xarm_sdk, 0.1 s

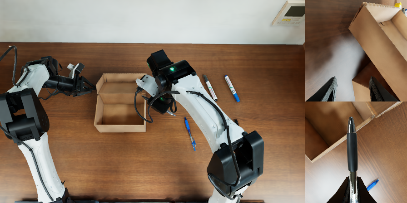R 350 -55 159, 11 16 -98, 82 -57 0, 9. L 468 231 48, 11 -79 -61, -8 -62 78, 40. Camera 44 -31 835, 43 0 -90, 1 -100 1
right.set_servo_cartesian([349.8, -54.6, 158.6, -179.7, -11.2, 55.0])
right.set_gripper_position(80)
left.set_servo_cartesian([467.8, 230.6, 48.4, 128.0, -7.6, 1.9])
left.set_gripper_position(355)

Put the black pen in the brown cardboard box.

right.set_servo_cartesian([350.8, -43.7, 175.9, -180.3, -14.2, 56.4])
right.set_gripper_position(0)
left.set_gripper_position(362)
